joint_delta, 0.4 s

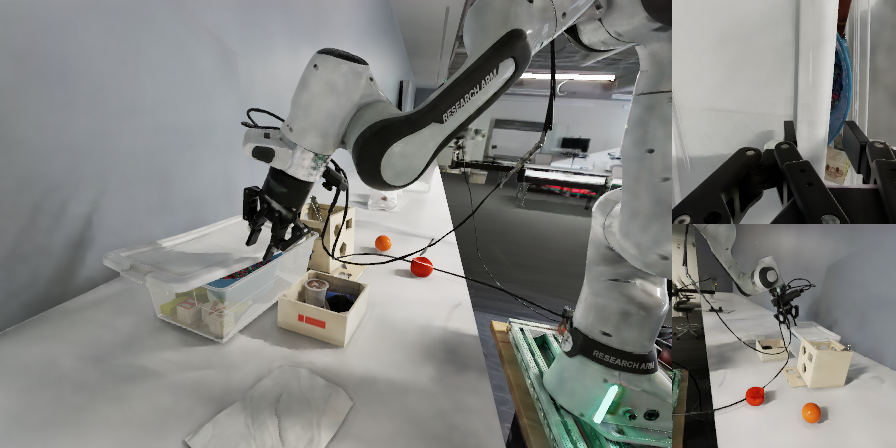R joints -8 4 20 -128 -26 153 -44, 614 109 139, 40 -10 -91, -89 19 -42, 39. Camera 347 609 362, 24 -93 -29, -96 -27 8

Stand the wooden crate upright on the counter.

R501531493512487516510499
